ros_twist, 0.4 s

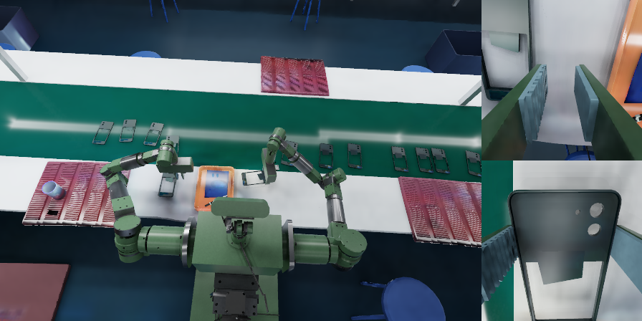R 418 -127 42, 0 -1 -100, -98 -17 0, 74. L 363 303 92, 0 -1 -100, 8 -100 1, 23. Camera -193 2 1247, 50 1 -87, 5 -100 2

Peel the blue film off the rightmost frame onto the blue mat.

right_twist: {linear: {x: 0.000, y: 0.001, z: -0.022}, angular: {x: 0.00, y: 0.00, z: 0.00}}
right_gripper: {position: 0.058}
left_twist: {linear: {x: 0.000, y: 0.000, z: 0.000}, angular: {x: 0.00, y: 0.00, z: 0.00}}
left_gripper: {position: 0.022}
